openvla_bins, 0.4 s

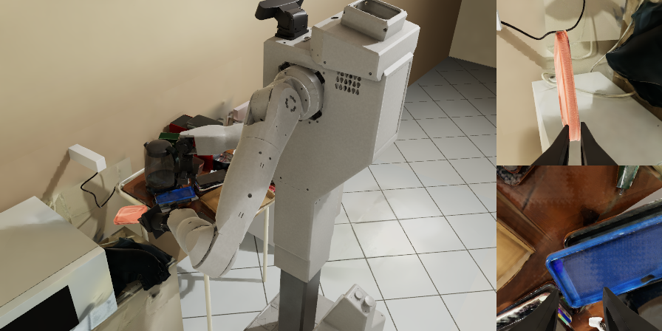R -255 83 2091, -2 82 57, -100 -4 3, 37. L -378 195 1772, -74 4 67, 33 88 33, 10. Base. Head -12 65. Camera 1337, 0 -83 -56

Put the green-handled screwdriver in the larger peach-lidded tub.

95 173 75 96 144 139 105 128 128 128 128 128 128 0 128 128 128 128 128
